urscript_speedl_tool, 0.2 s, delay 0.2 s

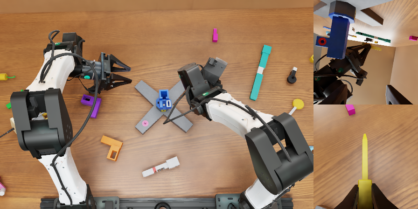R 177 828 394, 29 67 68, 89 8 -45, 13. L -91 763 373, 92 40 5, -11 14 98, 43. Camera 913, 0 94 34, 100 0 0

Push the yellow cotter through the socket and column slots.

speedl(in_tool([-0.030, -0.018, -0.074, 0.17, 0.05, -0.04]), a=5) # right
rq_move(254) # right
speedl(in_tool([-0.001, 0.002, -0.002, 0.01, 0.00, 0.01]), a=5) # left
rq_move(142) # left
